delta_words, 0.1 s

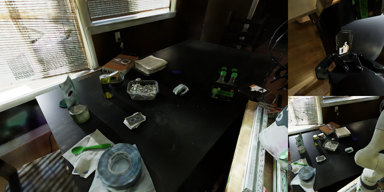R 716 437 650, -13 88 45, -42 -46 78, 46. Camera 530, -2 60 80, 100 3 0

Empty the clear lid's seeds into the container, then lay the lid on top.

R right 17 down 1 near 2 tipaway 13 ccw 2 tipleft 7 open 1
